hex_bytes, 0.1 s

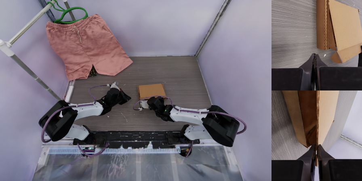R 157 781 383, -6 61 79, -5 -80 60, 1. L -58 784 388, 49 56 67, 72 -69 5, 0. Camera 855, -1 87 49, 100 1 0

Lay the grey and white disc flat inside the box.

7FF7DE814800800800FFF800800800800800800FFF
